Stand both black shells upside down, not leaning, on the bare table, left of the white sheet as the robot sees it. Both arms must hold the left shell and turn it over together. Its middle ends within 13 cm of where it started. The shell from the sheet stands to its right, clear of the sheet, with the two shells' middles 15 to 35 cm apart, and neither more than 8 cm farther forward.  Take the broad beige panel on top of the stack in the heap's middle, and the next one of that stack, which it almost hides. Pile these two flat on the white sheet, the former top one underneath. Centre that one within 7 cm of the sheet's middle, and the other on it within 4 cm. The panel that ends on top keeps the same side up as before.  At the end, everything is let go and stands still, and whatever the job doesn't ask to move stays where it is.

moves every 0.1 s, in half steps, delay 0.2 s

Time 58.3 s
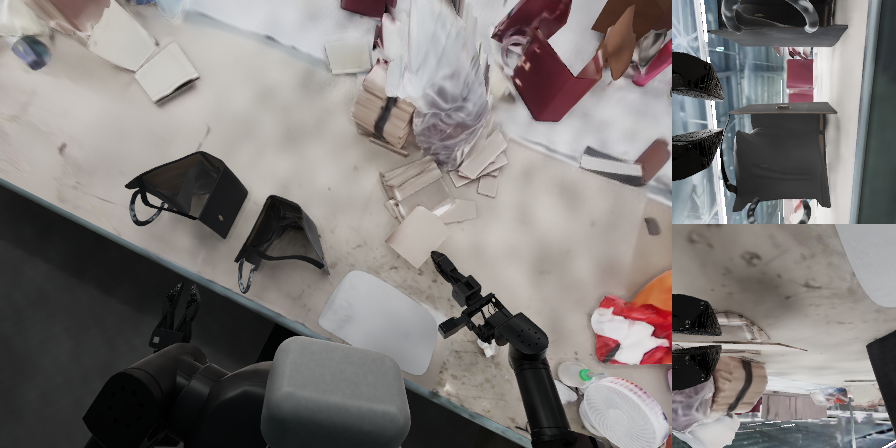C571 R568759311448534579482406528008e597691192 L398742289518500598402500518027e390681185

R478496436499472498493
R482496445500476500493
R483498448500476500493
R477500438500472500493
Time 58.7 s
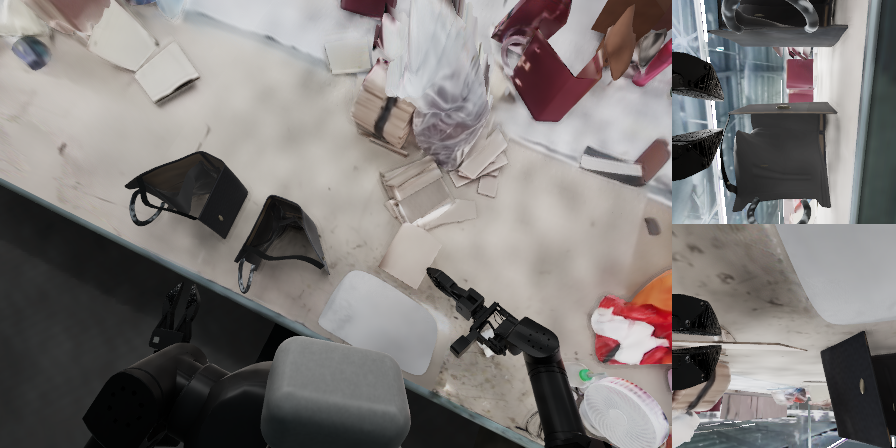C571 R564758299436534569477406525008e600687192 L398742289518500598402500518027e390681185

R483500448499478498493
R482502449499476498493
R472500438500470500493
R480502450500476500493
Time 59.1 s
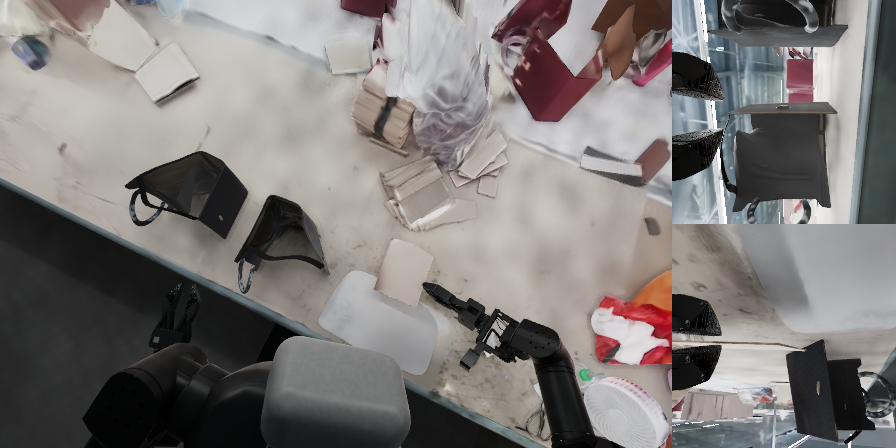C571 R559758288424534556472406520008e601685193 L398742289518500598402500518027e390681185

R479504448500476500493
R472506438500472500493
R475508445500476500493
R476518447500478500493
